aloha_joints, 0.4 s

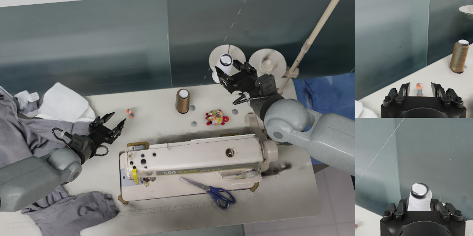R joints 50 27 -92 118 108 -14 30, 602 -150 347, 78 32 -54, 39 -92 3, 46. L joints 142 37 -60 -98 -90 -19 -7, 551 192 125, 68 -50 -54, -59 -81 0, 46. Camera 121 35 1316, 32 -3 -95, -10 -99 0
[2.476, 0.654, -1.045, -1.703, -1.570, -0.327, -0.118, 0.52, 0.877, 0.463, -1.603, 2.055, 1.878, -0.245, 0.526, 0.52]

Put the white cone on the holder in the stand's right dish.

[2.476, 0.654, -1.045, -1.703, -1.570, -0.327, -0.118, 0.52, 0.901, 0.472, -1.579, 2.037, 1.999, -0.230, 0.732, 0.01]
